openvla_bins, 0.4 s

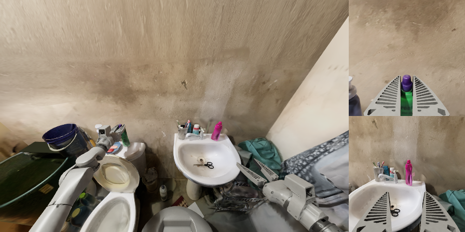R 381 248 509, -19 -30 94, 98 -11 16, 93. L -407 75 751, -4 -42 91, 100 -2 4, 31. Base. Camera 619, 0 -84 -54

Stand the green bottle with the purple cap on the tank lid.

128 128 128 128 128 128 201 128 134 132 129 128 129 53 128 128 128
